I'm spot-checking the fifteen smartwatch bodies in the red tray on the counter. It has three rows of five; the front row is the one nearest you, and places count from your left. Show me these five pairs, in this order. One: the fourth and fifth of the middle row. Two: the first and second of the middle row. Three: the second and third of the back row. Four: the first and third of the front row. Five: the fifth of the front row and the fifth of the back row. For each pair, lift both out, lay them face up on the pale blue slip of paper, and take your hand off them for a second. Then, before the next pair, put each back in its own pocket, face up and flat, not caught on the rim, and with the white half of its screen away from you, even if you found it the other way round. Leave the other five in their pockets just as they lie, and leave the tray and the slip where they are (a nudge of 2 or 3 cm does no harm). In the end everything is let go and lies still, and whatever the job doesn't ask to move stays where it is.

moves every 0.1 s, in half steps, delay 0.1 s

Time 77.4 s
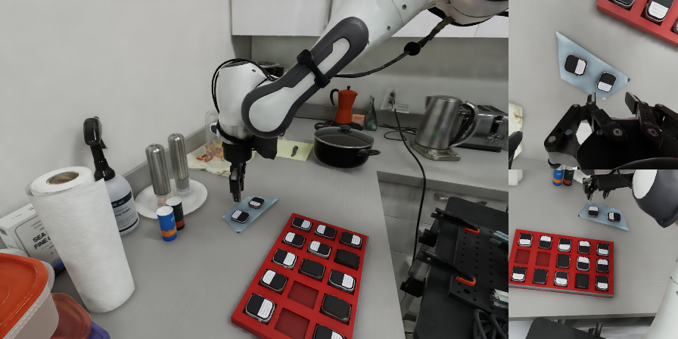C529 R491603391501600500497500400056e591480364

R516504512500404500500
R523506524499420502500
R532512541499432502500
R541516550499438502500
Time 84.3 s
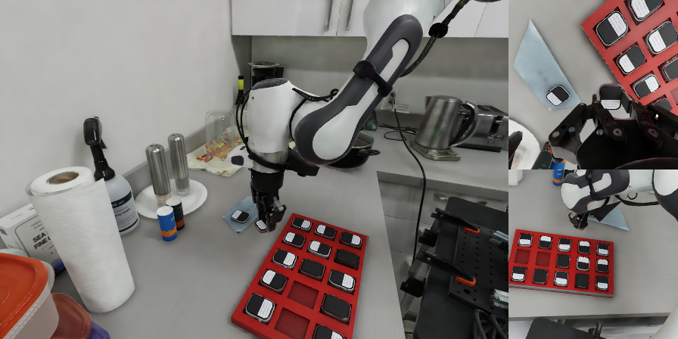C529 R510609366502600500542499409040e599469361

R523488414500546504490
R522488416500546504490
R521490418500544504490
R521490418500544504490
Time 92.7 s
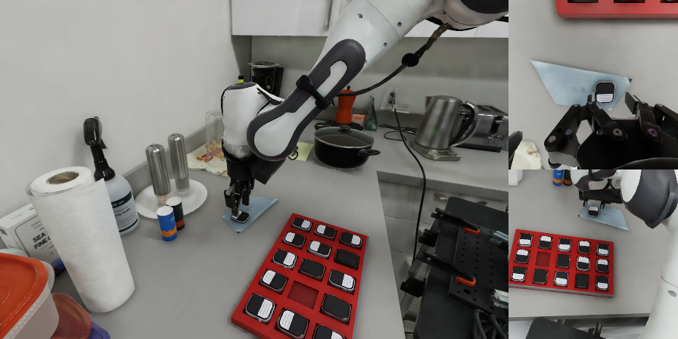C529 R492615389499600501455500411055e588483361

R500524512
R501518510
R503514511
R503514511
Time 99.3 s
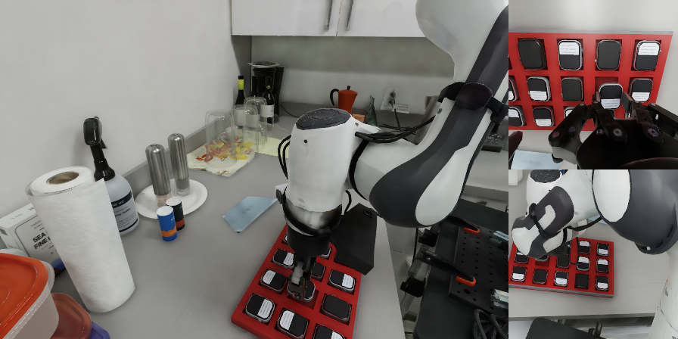C529 R526613326503600499456500410041e599460339

R510514506502502505490
R509516505
R508516507
R506510506
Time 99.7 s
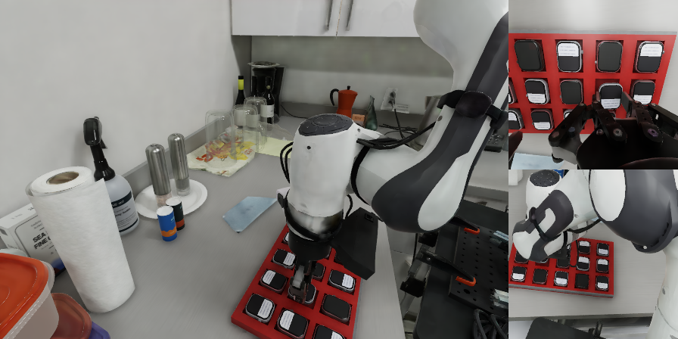C529 R527615326502600499456500410041e598461339

R505504507
R503500506
R503498506502502505490
R503498506502502505490
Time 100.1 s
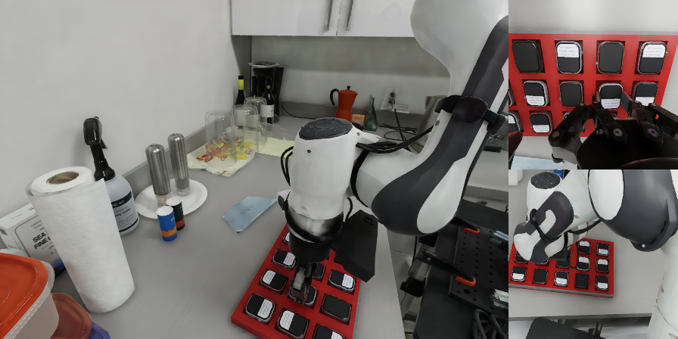C529 R527616326502600499456500410041e597462339

R503498506502502505490
R507498504
R508498502
R506496501
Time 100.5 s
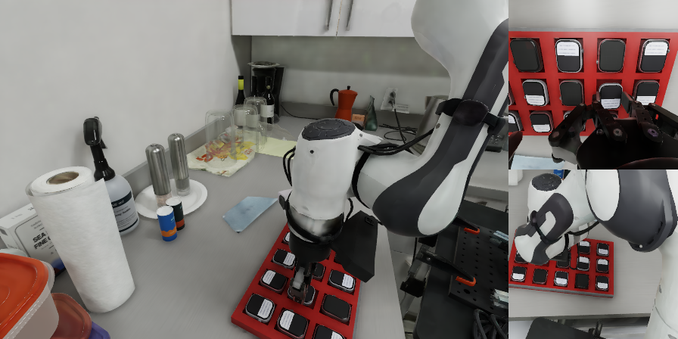C529 R527617326500600499455500411041e597462338

R503494502
R502492501
R502492501
R502494501
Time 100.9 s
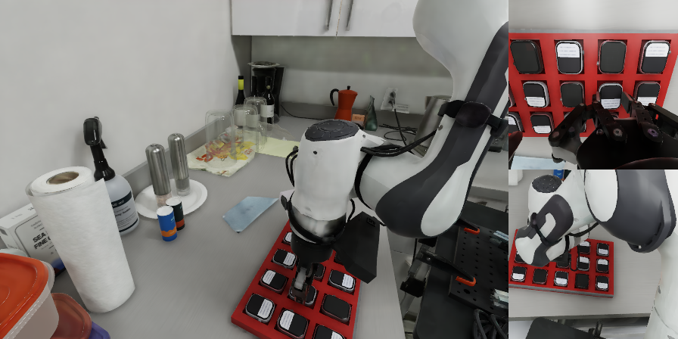C529 R527617327500600499455499411041e597462338

R502496501
hold
hold
hold
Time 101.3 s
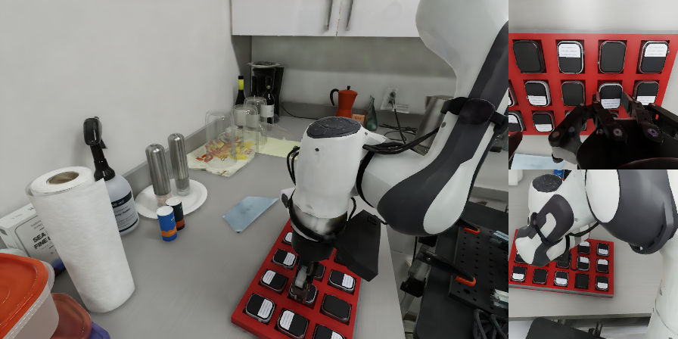C529 R528616327500600500455500411041e598461338

hold
R500506500e497504498
R501512498e491508500
R501516498e489510499
R501516498e489510499
R499514497
R497514498
R495514497
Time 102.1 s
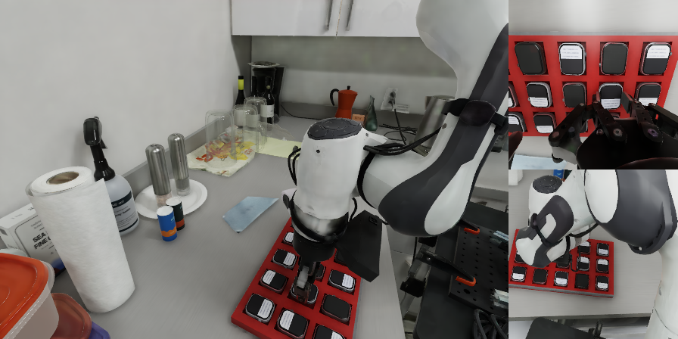C529 R529616327500600500455500411041e597461337

R495512497
R495512497
R493512496
R493510496
R492506498
R491502500
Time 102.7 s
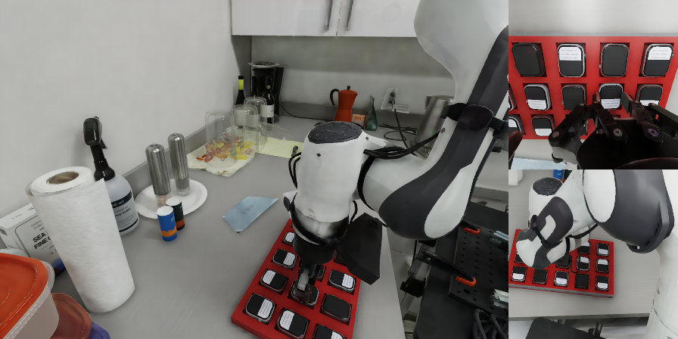C529 R529618327500600500455500411041e597462337

R493500501
R494500499
hold
hold
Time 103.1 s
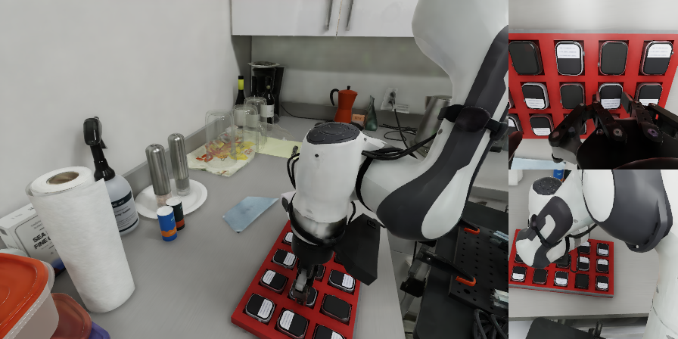C529 R528618327500600500455499411041e596462337

hold
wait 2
R503498499501500498515
R504498500501500498515
R504498500501500498515
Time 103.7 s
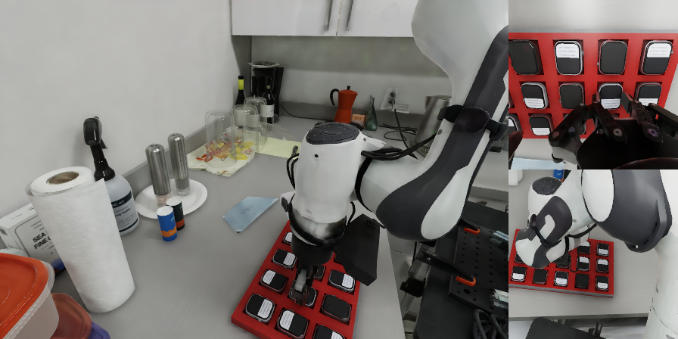C529 R528618326500600500455499411047e596462337

R504498500501500498508
R503488502
R505480503
R503458502
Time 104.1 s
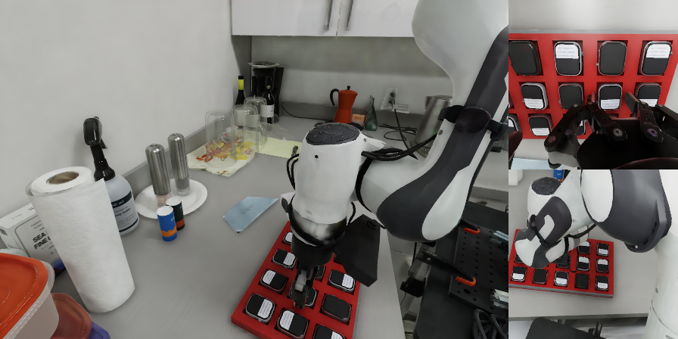C529 R528618326500600500455500411056e596462337

R503438502
R485434510
R471436518
R450458532
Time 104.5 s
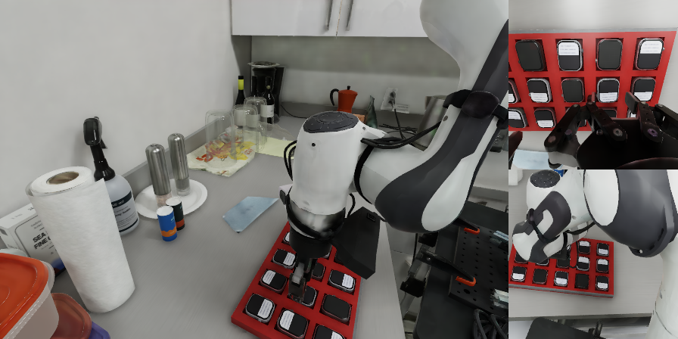C529 R525611327500600501454501411056e599460337

R440480537
R453494531
R457514524
R462526518497496498500
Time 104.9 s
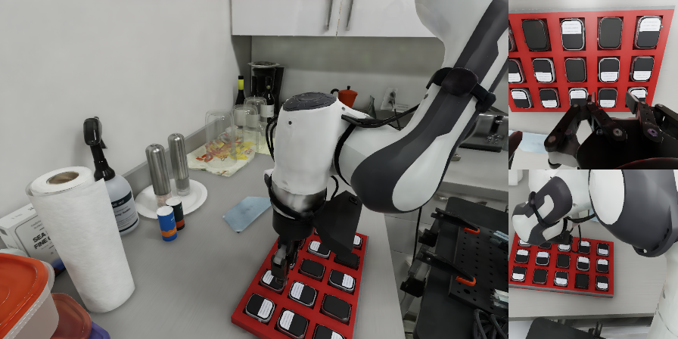C529 R518608332499600502453501412056e598460338

R466530515497496498500
R475532511
R485532510
R492528509
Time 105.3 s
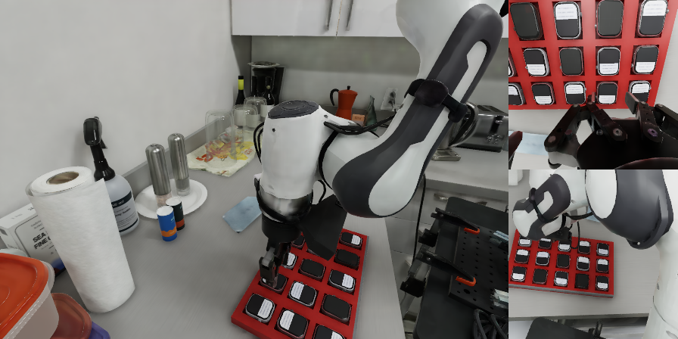C529 R514612333500600501453501412056e595464339

R494520510
R492518509
R492518509
R493518508499494502500
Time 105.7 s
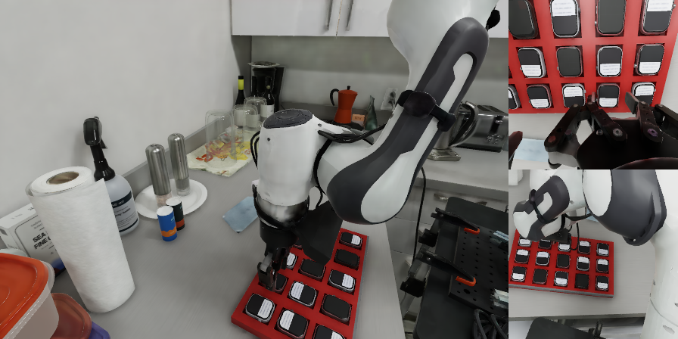C529 R514615333501600501453501412056e593466340

R493518508499494502500
R493516508498494503500
R492510507500494504500
R492506507500494504500
